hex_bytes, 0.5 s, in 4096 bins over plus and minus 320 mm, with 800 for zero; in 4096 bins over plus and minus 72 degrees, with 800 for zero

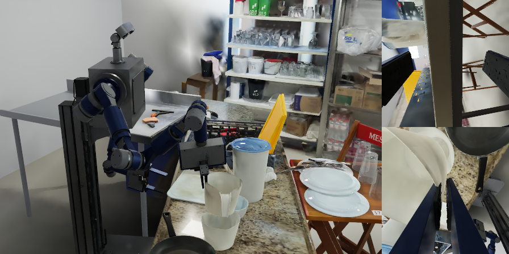R 47 667 1255, 8 97 22, -99 10 -10, 5. L -136 933 1760, 94 17 -31, -16 99 5, 86. Camera 918, 0 34 94, 100 0 0

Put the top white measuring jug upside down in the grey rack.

6BE64D7088ED8DA582FFF800800800800800800000
